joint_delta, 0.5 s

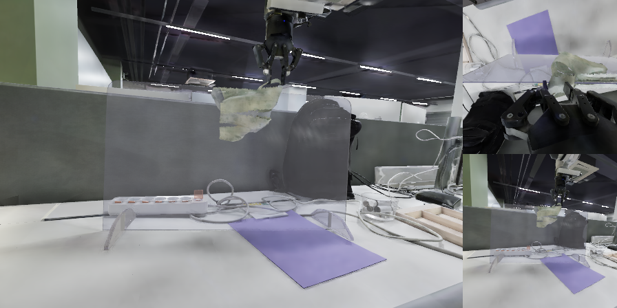R joints -2 9 -4 -96 1 105 8, 609 -62 433, 0 -1 -100, 26 97 -1, 39. Camera 40 309 282, 91 -39 -10, -39 -92 5

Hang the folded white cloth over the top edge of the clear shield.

R498500500503504493497501
